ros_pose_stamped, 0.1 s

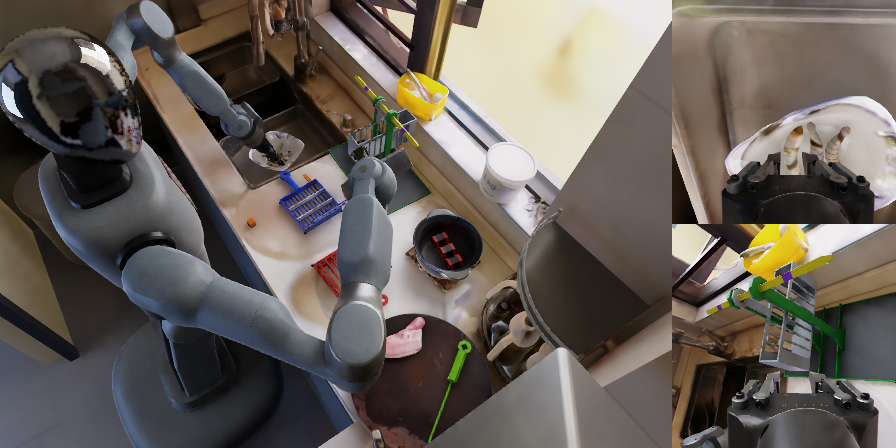R 554 -26 451, 41 65 -64, 10 -73 -68, 34. L 486 357 92, 42 1 -91, -1 100 0, 26. Camera 57 -670 1413, 29 45 -84, 84 -54 0
right_pose: {position: {x: 0.5541, y: -0.0258, z: 0.4507}, orientation: {x: -0.905, y: 0.032, z: -0.211, w: 0.369}}
right_gripper: {position: 0.0341}
left_pose: {position: {x: 0.4862, y: 0.3566, z: 0.0921}, orientation: {x: -0.007, y: 0.976, z: 0.004, w: 0.216}}
left_gripper: {position: 0.0259}

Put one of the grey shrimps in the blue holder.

right_pose: {position: {x: 0.5541, y: -0.0258, z: 0.4506}, orientation: {x: -0.905, y: 0.032, z: -0.212, w: 0.368}}
right_gripper: {position: 0.0335}
left_pose: {position: {x: 0.4865, y: 0.3565, z: 0.0922}, orientation: {x: -0.007, y: 0.976, z: 0.004, w: 0.217}}
left_gripper: {position: 0.0210}
